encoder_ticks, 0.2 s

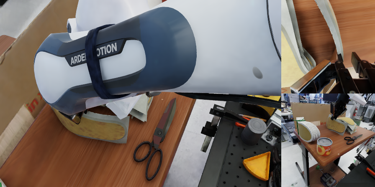R joints 57 35 -52 -120 62 145 -36, 625 76 98, 26 14 -95, 3 99 16, 24. Camera 363 353 670, 23 -54 -81, -92 -40 0
2692,2446,1460,685,2758,3703,1642,24

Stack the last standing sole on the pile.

2688,2465,1466,691,2764,3723,1634,24
